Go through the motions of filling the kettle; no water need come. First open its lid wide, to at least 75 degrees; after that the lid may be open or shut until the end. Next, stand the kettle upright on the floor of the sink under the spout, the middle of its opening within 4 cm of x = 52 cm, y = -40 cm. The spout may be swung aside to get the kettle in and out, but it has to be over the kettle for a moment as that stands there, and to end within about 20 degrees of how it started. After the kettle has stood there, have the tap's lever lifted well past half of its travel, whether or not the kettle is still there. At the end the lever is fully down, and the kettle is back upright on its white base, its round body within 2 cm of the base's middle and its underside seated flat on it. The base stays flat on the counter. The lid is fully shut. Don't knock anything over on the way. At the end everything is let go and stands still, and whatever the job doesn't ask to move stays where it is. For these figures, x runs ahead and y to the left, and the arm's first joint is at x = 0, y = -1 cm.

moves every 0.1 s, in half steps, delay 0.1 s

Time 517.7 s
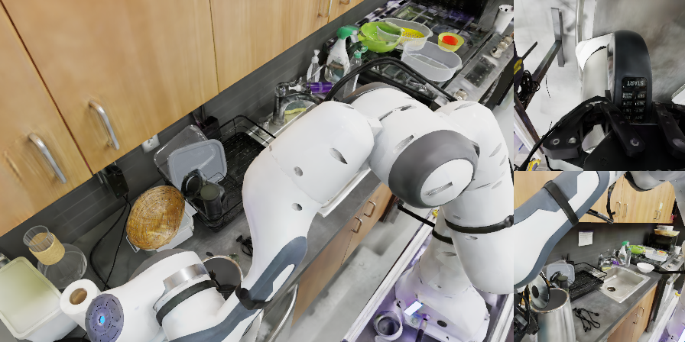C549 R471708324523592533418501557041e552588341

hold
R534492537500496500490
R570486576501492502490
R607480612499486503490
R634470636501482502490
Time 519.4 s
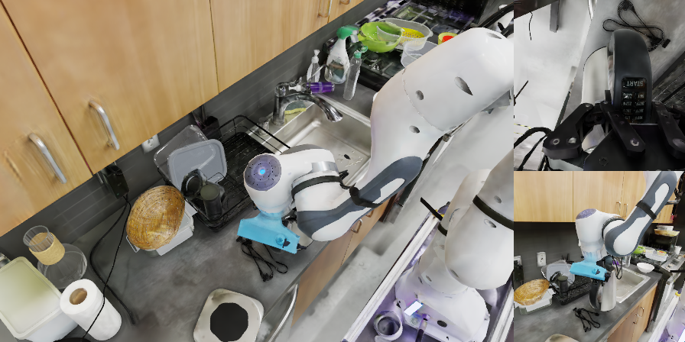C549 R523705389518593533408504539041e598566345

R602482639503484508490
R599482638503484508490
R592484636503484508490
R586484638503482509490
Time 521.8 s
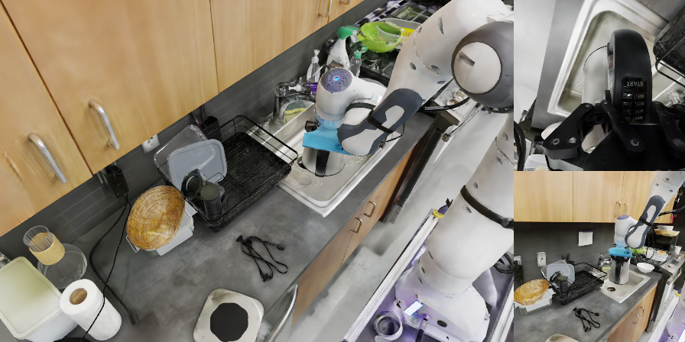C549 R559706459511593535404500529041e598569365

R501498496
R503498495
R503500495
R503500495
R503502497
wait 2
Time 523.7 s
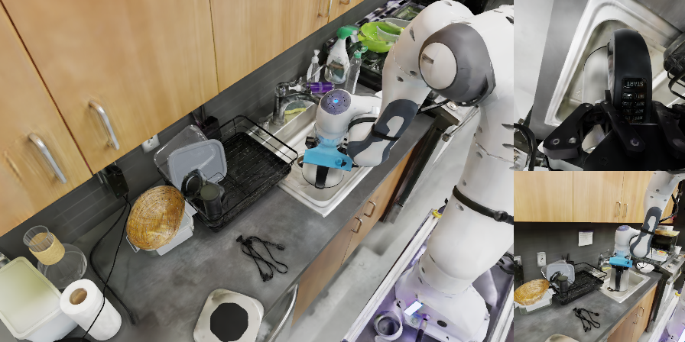C549 R560722457511593535404500528041e590574376

R500600525
R504606526
R510616530
R513622533
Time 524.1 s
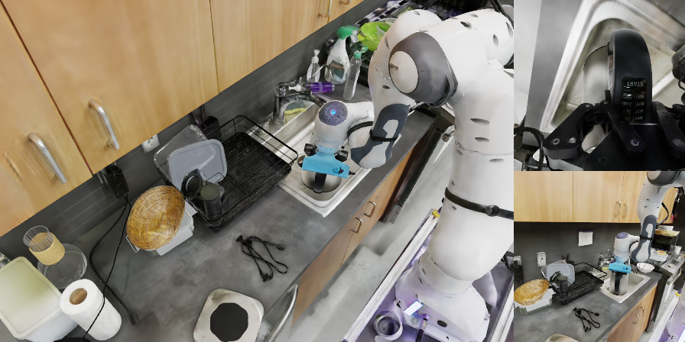C549 R561732460510593536404500528041e582581384

R514608529
R515600533
R517590537
R522572545
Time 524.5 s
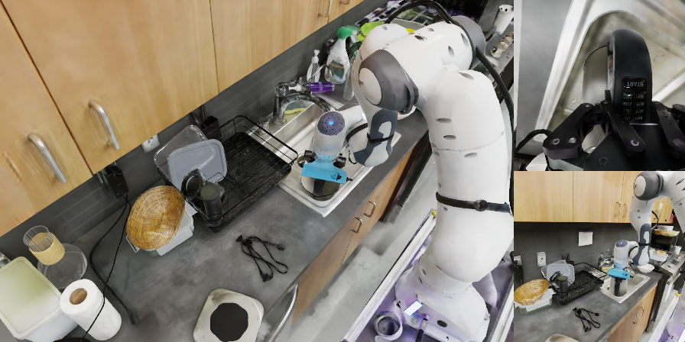C549 R562744465511592537404500529041e574591392

R529558554
R537546561
R544538563
R540534544
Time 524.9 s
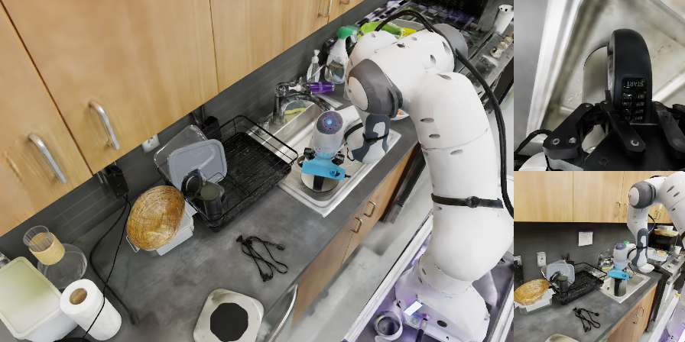C549 R564748474511592538404500529041e573597397

R534534533
R529536522
R522538516
R519540513
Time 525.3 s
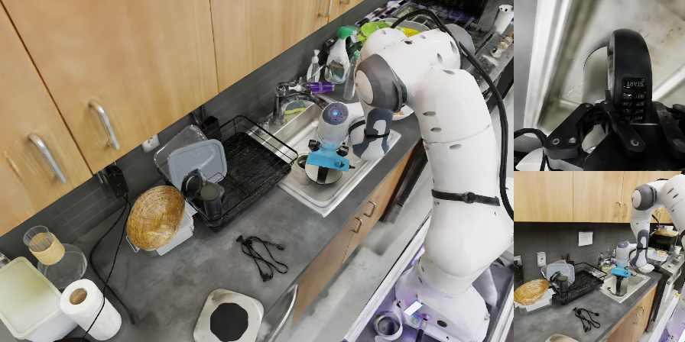C549 R568748482511592538404499529041e578599402

R517540507
R515544499
R512548492495502497490
R508552487495502497490
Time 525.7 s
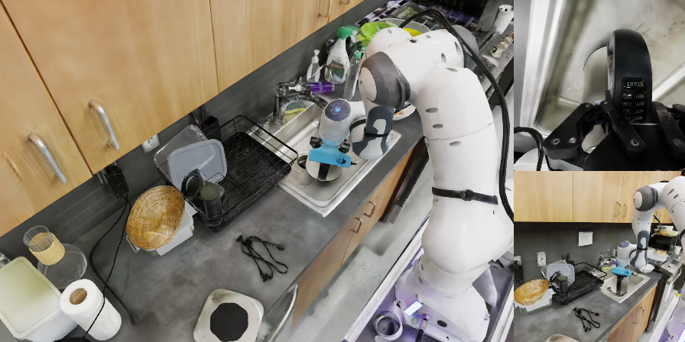C549 R569748486510592538404499528041e580600404

R507554483495502497490
R507554483
R507552483
R507546483
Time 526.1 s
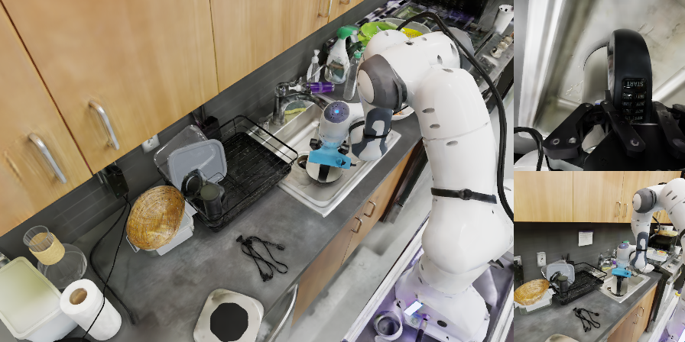C549 R570751486510592538404500528041e579602405

R507540483
R509536482
R509534482
R511532482
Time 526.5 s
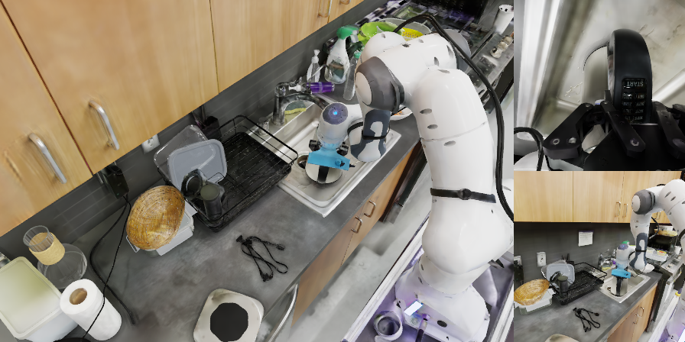C549 R569752486511592538404500527041e579603405

R511534482
R509532482
R506524487
R503514495
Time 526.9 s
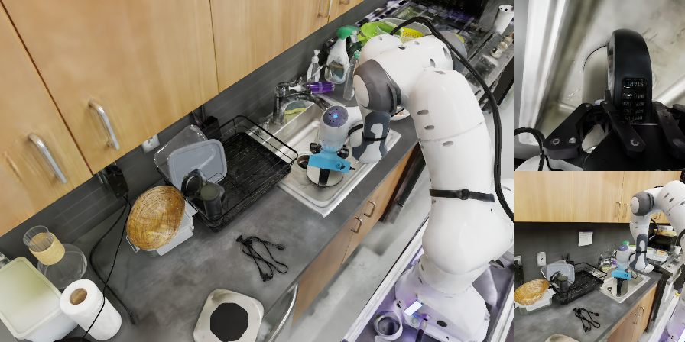C549 R570755484511592537404501529041e578605406

R500500500
hold
hold
hold
R499500498500500500521
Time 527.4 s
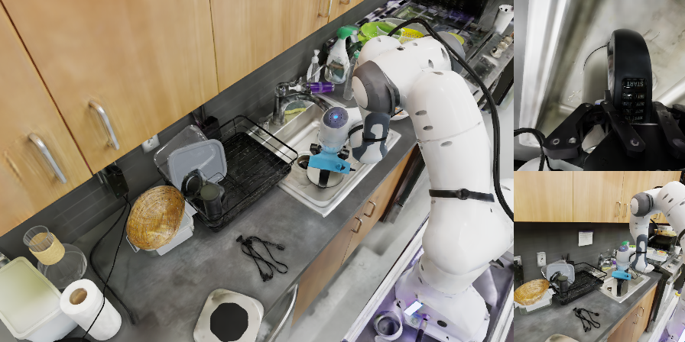C549 R570755484511592537404500529041e577605406

R499500498500500500521
R499500498500500500521
R504506494499500498514
R509518484
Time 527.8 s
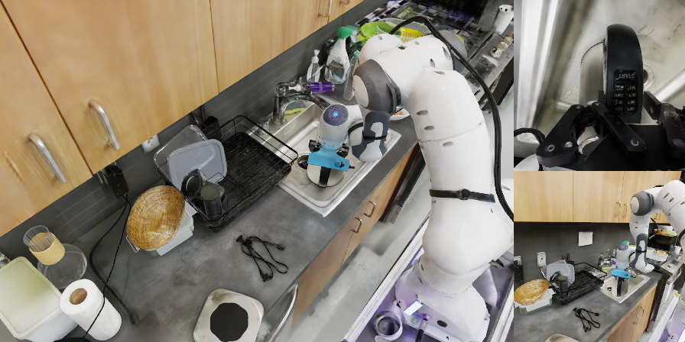C549 R569753486510592538404499528060e578604406

R511526482
R508526480
R506526479
R502522482
